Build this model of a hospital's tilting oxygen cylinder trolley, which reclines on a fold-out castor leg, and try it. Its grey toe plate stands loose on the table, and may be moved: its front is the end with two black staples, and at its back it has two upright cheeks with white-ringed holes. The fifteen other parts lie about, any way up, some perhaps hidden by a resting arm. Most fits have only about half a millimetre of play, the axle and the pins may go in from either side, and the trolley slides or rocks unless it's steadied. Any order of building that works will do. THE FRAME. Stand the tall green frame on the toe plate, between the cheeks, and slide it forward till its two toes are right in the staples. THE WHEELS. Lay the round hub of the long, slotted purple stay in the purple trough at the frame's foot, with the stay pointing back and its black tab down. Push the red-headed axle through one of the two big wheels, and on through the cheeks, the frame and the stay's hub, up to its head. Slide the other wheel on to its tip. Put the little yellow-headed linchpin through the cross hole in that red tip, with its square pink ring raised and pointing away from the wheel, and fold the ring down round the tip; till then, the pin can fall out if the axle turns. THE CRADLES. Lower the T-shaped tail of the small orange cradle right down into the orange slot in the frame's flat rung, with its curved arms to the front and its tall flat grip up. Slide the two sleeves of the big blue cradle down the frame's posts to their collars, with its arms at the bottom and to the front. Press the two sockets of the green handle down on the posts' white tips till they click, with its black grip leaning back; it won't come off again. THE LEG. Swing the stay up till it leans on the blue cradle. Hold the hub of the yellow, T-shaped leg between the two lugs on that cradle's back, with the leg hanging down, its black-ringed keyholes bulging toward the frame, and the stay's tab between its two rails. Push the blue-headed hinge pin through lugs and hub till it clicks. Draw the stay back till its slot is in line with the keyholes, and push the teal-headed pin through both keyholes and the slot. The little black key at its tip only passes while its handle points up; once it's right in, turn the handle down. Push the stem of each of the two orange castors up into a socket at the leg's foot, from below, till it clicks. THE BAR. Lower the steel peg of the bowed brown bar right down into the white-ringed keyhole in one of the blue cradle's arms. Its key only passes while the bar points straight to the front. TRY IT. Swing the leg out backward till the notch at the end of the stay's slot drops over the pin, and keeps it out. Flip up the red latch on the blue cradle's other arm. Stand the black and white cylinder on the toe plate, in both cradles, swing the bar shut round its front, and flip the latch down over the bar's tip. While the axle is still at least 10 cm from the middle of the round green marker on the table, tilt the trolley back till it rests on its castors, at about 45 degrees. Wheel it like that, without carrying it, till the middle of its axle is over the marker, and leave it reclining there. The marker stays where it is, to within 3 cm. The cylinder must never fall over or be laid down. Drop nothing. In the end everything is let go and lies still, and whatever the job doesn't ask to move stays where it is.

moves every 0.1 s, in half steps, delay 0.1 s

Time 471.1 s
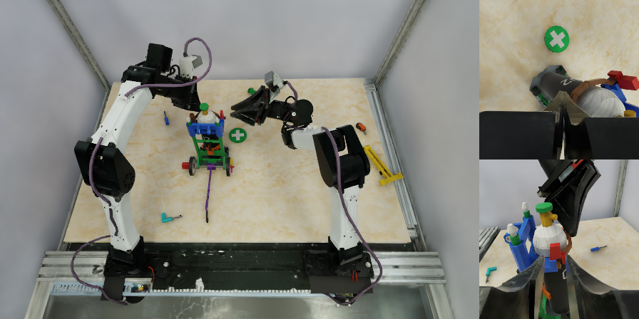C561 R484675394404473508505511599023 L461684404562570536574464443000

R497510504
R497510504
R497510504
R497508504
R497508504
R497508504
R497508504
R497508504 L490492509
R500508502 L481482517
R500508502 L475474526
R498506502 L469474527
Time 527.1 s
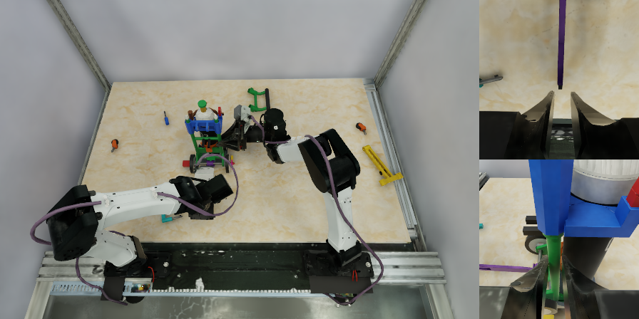C561 R470703384400499501501500600013 L462727330499592539600501499020

R500502500500500500489
R500502500500500500489
R500502500500500500489
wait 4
L499514504
L501524504
L501532506500498500500
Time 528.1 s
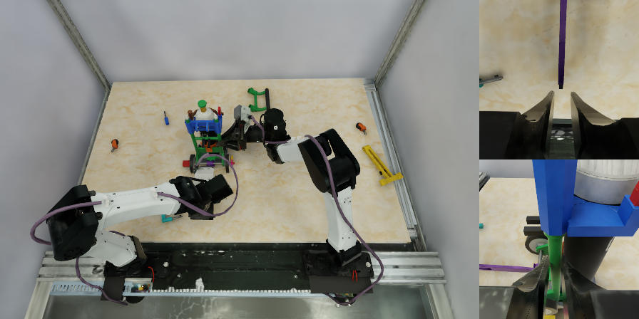C561 R470703384400499500500500600012 L461728330499592538600502498020

L507528509
L508522512
L510518512505498495500
L510518512505498495500
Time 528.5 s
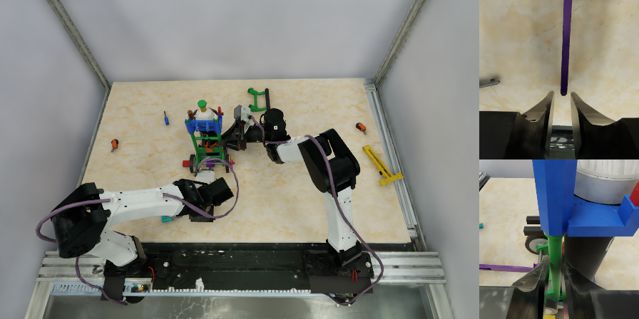C561 R470703384400499500500500600012 L461732330498593538600503498020

L508514512
L508514512
L508516512
L506516511
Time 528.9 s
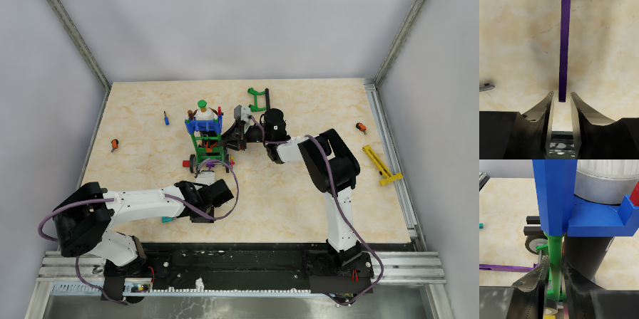C561 R470703384400499500500500600012 L461734330499592538600502499020

L504512511
L506506511
L506506511
L506506511
L506506511
L507506509
L507508509
L506506511
L504506511
L506506511
L506506511
L506506511
L506506511
L506506511503498496495
L506506511502498498495
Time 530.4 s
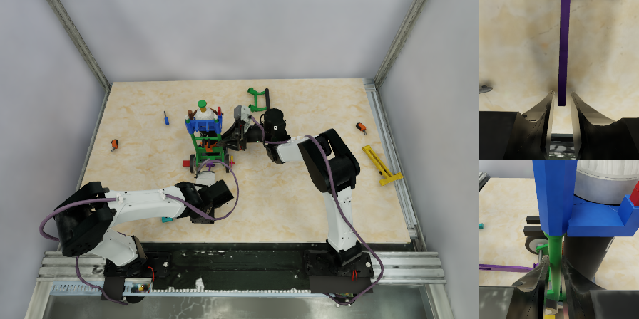C561 R470703384400499500500500600012 L461735330499592538600502499019

L505506509502498498493
L503506509502498498494
L501506508502498500494
L499506508502498500495
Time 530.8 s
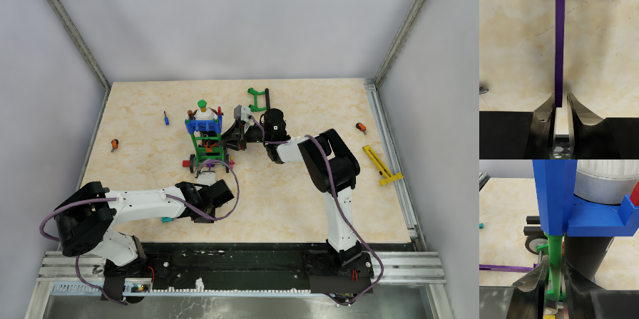C561 R470703384400499500500500600012 L463735330500592538600500498010

L495506507502498502495
L493506507501498504495
L493506507
L493506505
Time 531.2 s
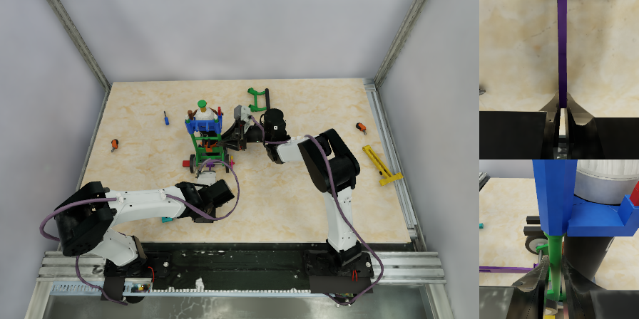C561 R470703384400499500500500600012 L463735330501592538600499498005

L493506507
L493506507501498504506
L493506505
L493506505
L493506507
L491506507
L493506507
L493506505
L493506505
L493506507
L493506507
L491506507
L493506507
L493506507
L493506505
L493506505
L493490503504498503500
L494474501508498503500
L494456501512498504500
L491436503515498505500
L495418507518498501500
L502404511521498497500
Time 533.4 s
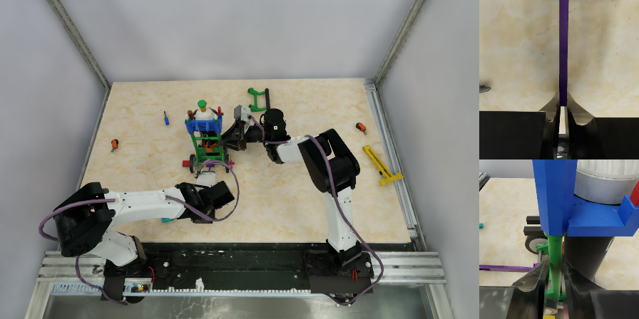C561 R470703384400499500500500600012 L462732330499591541600502498005

L502402514521498497500
L499404518523496498500
L498404524523496498500
L499402528525496498500
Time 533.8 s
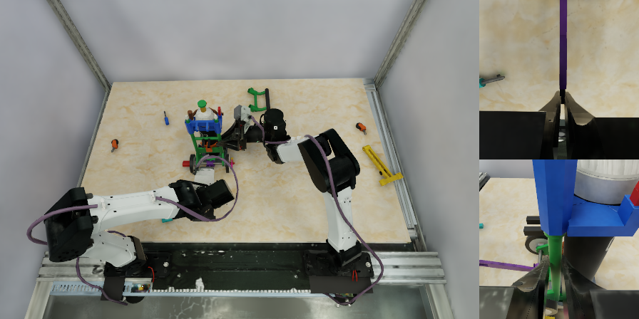C561 R470703384400499500500500600012 L462723331499589546600502498005

L498400534527496496500
L496400538527496496500
L495400544529496497500
L494398546529496497500
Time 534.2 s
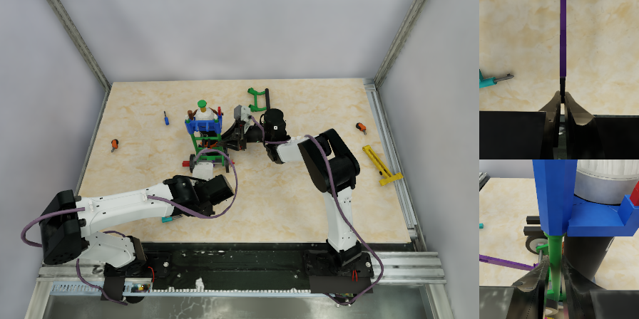C561 R470703384400499500500500600012 L463716333499586550600502498005

L496400550531498499500
L495400554531498499500
L494400560533498497500
L493400564533496497500
